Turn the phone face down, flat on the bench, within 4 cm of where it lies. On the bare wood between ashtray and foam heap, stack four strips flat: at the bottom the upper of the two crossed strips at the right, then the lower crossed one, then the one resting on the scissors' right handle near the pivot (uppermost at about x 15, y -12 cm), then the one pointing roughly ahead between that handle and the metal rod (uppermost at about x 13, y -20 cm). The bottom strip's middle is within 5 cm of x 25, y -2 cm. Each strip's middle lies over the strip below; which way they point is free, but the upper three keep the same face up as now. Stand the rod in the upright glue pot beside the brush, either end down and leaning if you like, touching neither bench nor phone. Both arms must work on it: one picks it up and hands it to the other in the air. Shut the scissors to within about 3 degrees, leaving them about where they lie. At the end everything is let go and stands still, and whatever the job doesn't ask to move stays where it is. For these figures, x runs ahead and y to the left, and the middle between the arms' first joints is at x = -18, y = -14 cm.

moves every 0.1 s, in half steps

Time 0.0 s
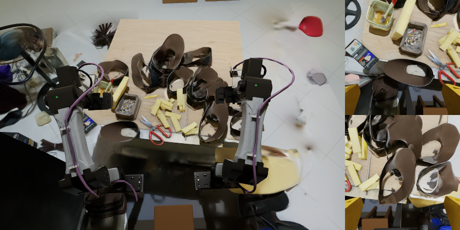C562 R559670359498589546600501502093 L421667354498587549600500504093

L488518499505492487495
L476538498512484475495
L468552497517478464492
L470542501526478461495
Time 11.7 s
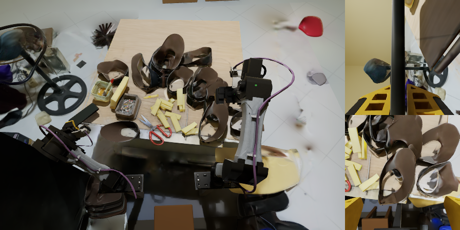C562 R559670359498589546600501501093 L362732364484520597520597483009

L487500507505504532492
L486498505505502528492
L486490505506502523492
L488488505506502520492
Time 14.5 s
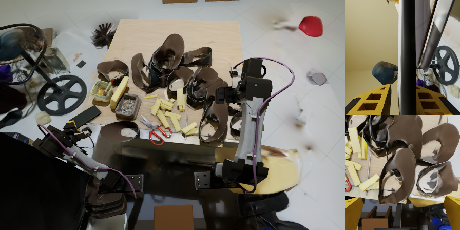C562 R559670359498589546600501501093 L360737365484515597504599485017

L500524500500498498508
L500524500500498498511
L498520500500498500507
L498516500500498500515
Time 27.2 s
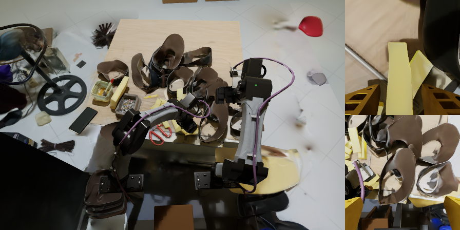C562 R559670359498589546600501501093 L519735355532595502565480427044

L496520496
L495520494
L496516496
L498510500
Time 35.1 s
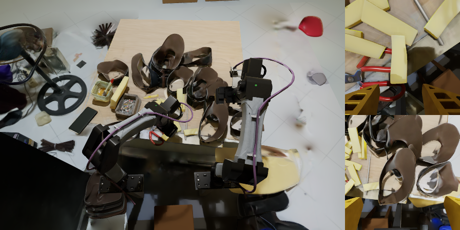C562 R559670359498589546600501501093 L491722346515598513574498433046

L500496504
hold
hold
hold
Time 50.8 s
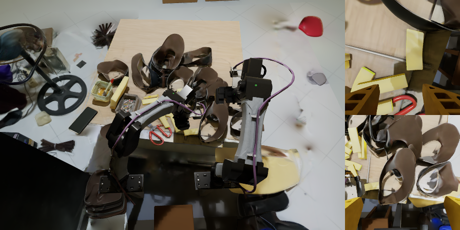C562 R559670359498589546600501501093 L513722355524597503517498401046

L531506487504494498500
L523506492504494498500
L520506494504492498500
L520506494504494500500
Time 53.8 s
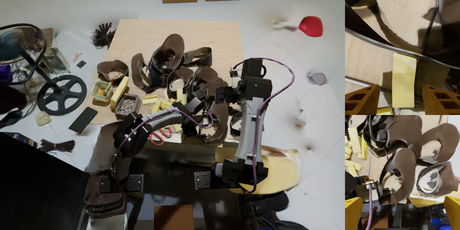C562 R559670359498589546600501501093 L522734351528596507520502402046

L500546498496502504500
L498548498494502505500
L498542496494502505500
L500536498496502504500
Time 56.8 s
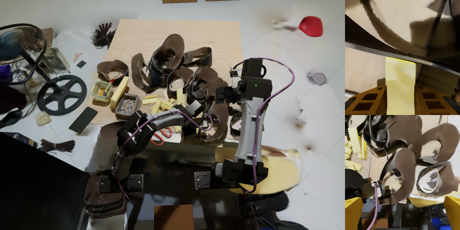C562 R559670359498589546600501501093 L522741351526597506520500402025

L484406500
L478380506
L476360520503500494500
L457376536505500491500
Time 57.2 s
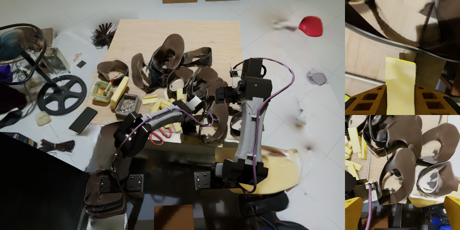C562 R559670359498589546600501501093 L521733351524597504519500402025

L432404547503500494500
L430432543
L430446543502502496500
L434444545503504492500
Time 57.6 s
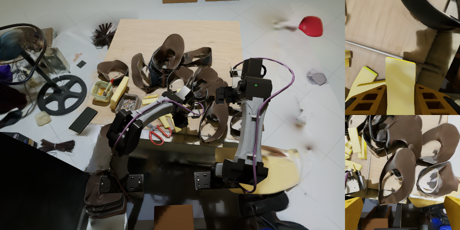C562 R559670359498589546600501501093 L510726359525597504521498402025

L432440549505504489500
L427440555507502489500
L427444555507504489500
L433446553507504489500
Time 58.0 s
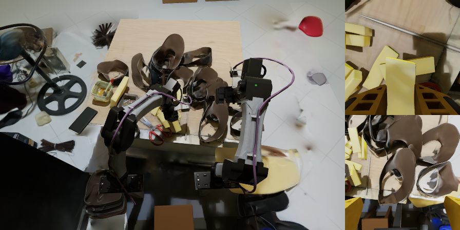C562 R559670359498589546600501501093 L499725366526596503523497403025

L433446553507506489500
L433452553507506489500
L433460551505506489500
L431470551503504492500
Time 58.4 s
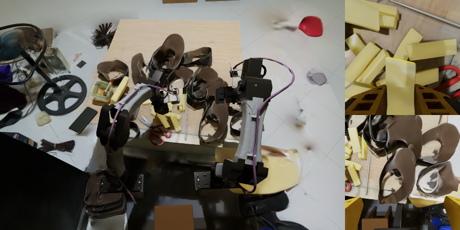C562 R559670359498589546600501501093 L486722377530595506524499403025

L431478551501506494500
L434486547499506494500
L453490529498506496500
L462488520498506496500
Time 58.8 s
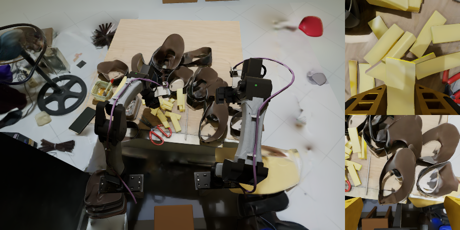C562 R559670359498589546600501501093 L476722384532595507524499403025

L468484517497506494500
L470484521499504494500
L470486519497502494500
L469486515
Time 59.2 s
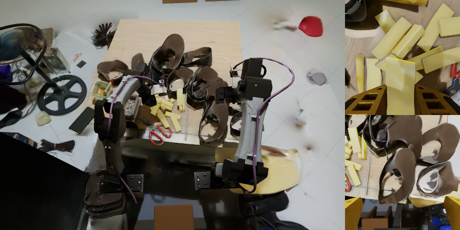C562 R559670359498589546600501501093 L472722388533594507523499403025

L477486512
L481484508
L483484508
L481486508
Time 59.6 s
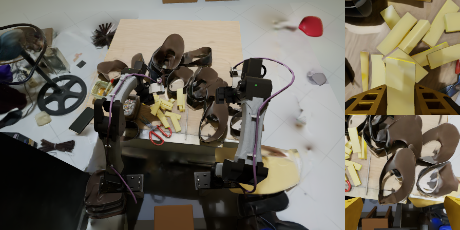C562 R559670359498589546600501501093 L470722389533594507522499403025

L481486508
L484486504
L488486501
L492484499
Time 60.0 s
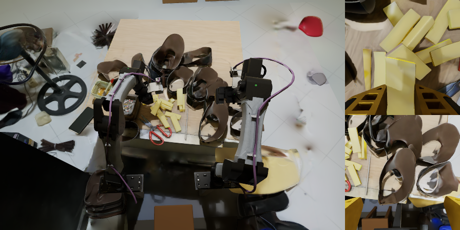C562 R559670359498589546600501501093 L468722390533594507522499402025

L494486499
L494486501
L494486501
L494488501
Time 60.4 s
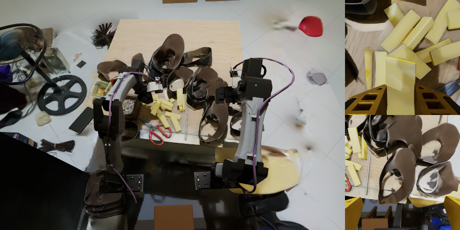C562 R559670359498589546600501501093 L468721391534594507522499402025

L496494496
L498498496
hold
hold
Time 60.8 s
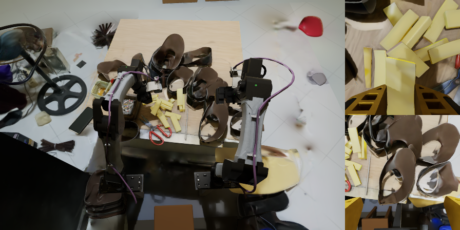C562 R559670359498589546600501501093 L468720390535594505522497403025

hold
hold
L493508529
L485518556
L485518554502498500500
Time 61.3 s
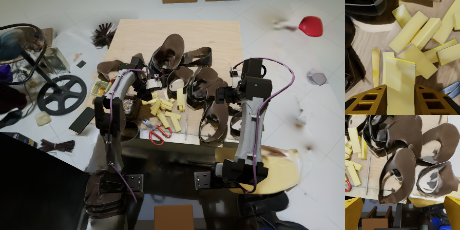C562 R559670359498589546600501501093 L467721396535593507522499403025

L484540538
L488550521
L498566516
L500580516
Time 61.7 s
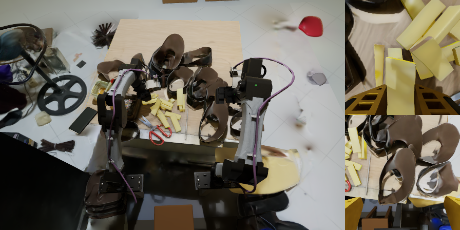C562 R559670359498589546600501501093 L465729399535594504523495403025

L501570514506500497500
L501560510
L501542512506500499500
L501530510506500499500
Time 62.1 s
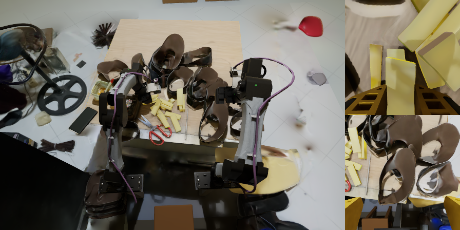C562 R559670359498589546600501501093 L465736400535594504523496403025

L501522506
L500522502
L500520500502500500514
L500520500502500500514
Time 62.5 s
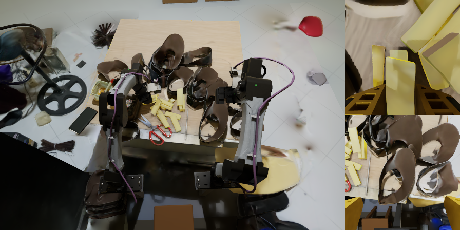C562 R559670359498589546600501501093 L465736400535593506523497403034

L500518498502500500509
L500518498
L500514498
L500504504
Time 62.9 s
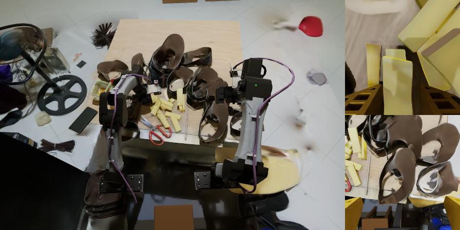C562 R559670359498589546600501501093 L465739400535593505523497403038

L500492504
L500482502
L498474500
L498466500
L498432500
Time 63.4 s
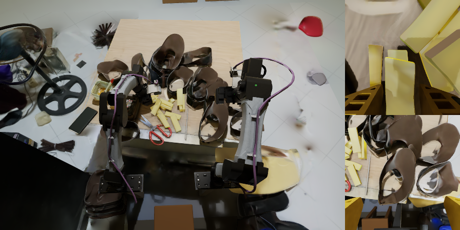C562 R559670359498589546600501501093 L465739400535593506523498403038

L500396498
L500390496500498500500
L499402486498496500500
L499420474494488501500
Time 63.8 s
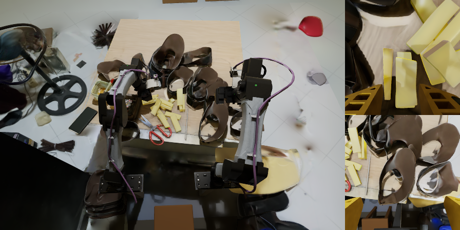C562 R559670359498589546600501501093 L465730402535593507523498403038

L503424470494482501500
L509422471496472502500
L511420471498464502500
L512432463496454504500
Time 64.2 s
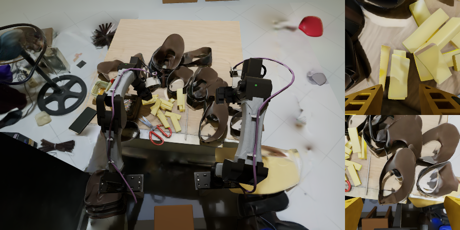C562 R559670359498589546600501501093 L465724399535593507534495406038

L518450458495446507500
L519462466497444506500
L518464478503442508500
L513464487505444508500
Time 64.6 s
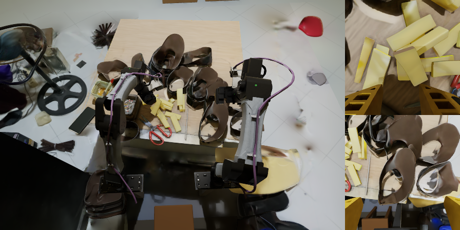C562 R559670359498589546600501501093 L469724391531595507554489416038

L511462491507446507500
L511462493509446507500
L509462491509448507500
L511462489507448505500
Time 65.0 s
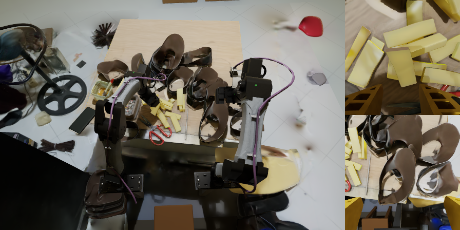C562 R559670359498589546600501501093 L471724387526596511571489430038

L509462491509448505500
L509464489509448505500
L509464489509446507500
L509464489509448507500
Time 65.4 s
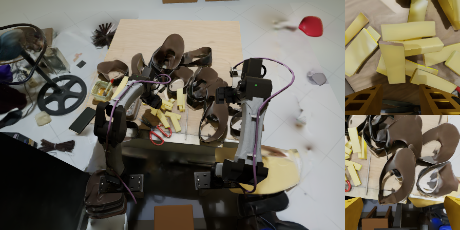C562 R559670359498589546600501501093 L474724384520597513584489447038

L509464491509448507500
L507464489509446507505
L507464489509446507505
L507464487509446505500
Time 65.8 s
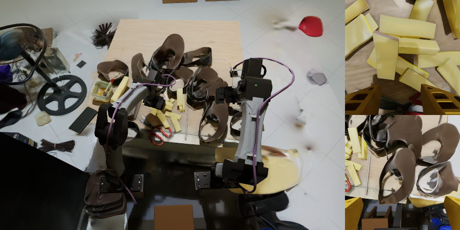C562 R559670359498589546600501501093 L477725380515598514593491466042

L505464485509446505500
L505464485509446507500
L504464483509448507500
L504466482507448507500
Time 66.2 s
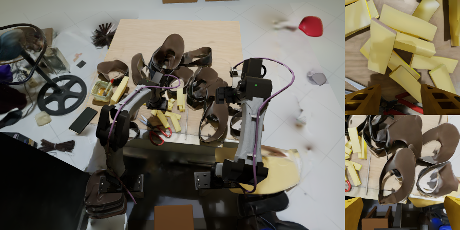C562 R559670359498589546600501501093 L480725378510598515599492486042

L500466478507446507500
L498466478507446507500
L495468472505446510500
L495468470503448510500
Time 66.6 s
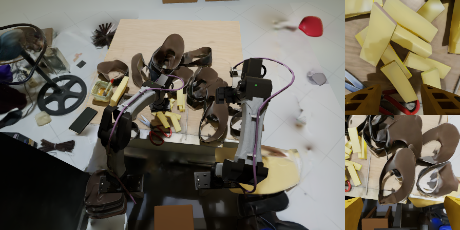C562 R559670359498589546600501501093 L483725375506599516599493508042

L495468468501448512500
L495468468501448512500
L495468472503446512500
L496468478505450510500
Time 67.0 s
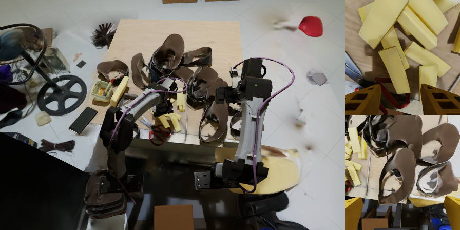C562 R559670359498589546600501501093 L485725370500599513596496528042

L494466482505454510500
L495466488505458510500
L495466488505462512500
L497470488505464512500
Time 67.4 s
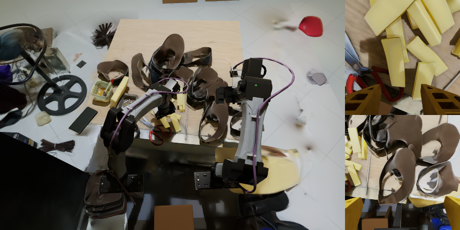C562 R559670359498589546600501501093 L486724367498599511590497544042

L495476486503464512500
L491480491503472512500
L488480497505480514500
L486482501505486514500
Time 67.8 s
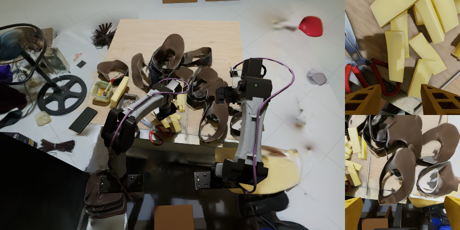C562 R559670359498589546600501501093 L487723366497599510584497553042

L486482501505490514500
L488482503505494512500
L488482503505494512500
L488484503505496512500
